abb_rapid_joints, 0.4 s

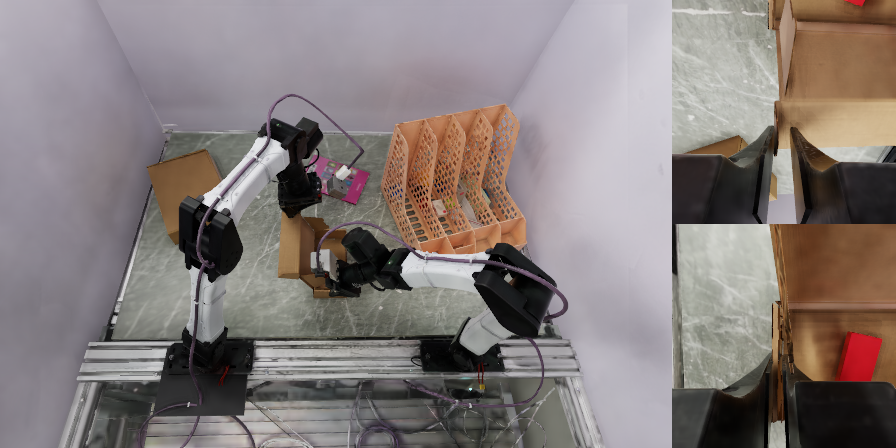R joints 53 90 42 -2 -27 -27, 159 15 43, -2 73 -69, 100 2 -1, 8. L joints -30 117 116 -86 11 56, 325 115 167, -5 -20 -98, -100 -5 6, 15. Camera -186 43 943, 52 -4 -85, -1 -100 4
T_ROB_R: MoveAbsJ [53.4,89.9,41.7,-2.0,-27.1,-27.2], vmax, fine, tool0;
T_ROB_R: g_MoveTo 7.8;
T_ROB_L: MoveAbsJ [-29.6,116.6,115.9,-86.2,10.8,56.5], vmax, fine, tool0;
T_ROB_L: g_MoveTo 15.5;

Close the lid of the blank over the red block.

T_ROB_R: g_MoveTo 0.0;
T_ROB_L: MoveAbsJ [-22.2,106.1,98.1,-66.1,33.4,62.1], vmax, fine, tool0;
T_ROB_L: g_MoveTo 16.1;
